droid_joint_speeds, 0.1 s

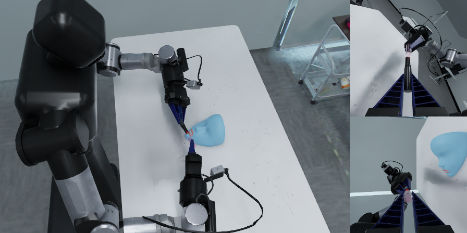R joints -19 -41 5 -78 -128 78 -97, 376 -132 216, 26 96 -8, 2 -8 -100, 17. L joints -24 21 -8 -92 97 75 118, 351 -31 211, 4 -98 -18, -68 -16 71, 16. Camera 230 -629 1144, 9 55 -83, 99 -16 0

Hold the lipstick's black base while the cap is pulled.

[-0.04, -0.04, -0.02, 0.12, -0.04, 0.11, -0.03, 1.00, 0.28, 0.18, -0.11, -0.68, -0.59, -0.34, -0.96, 1.00]
